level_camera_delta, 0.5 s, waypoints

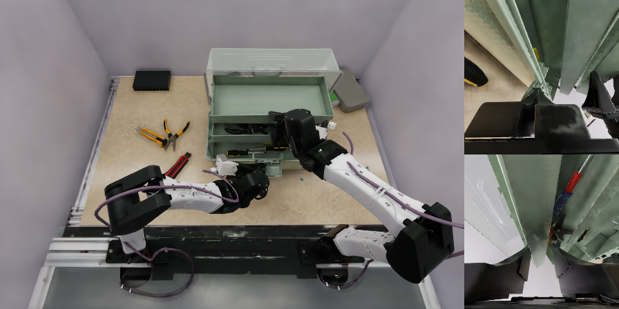R 133 639 465, -8 52 85, 0 85 -52, 44. L 104 763 374, 23 43 87, 21 -90 38, 0. Camera 864, 0 88 48, 100 0 0

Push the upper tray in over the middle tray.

R511456479500494494503 L452439470499510525540
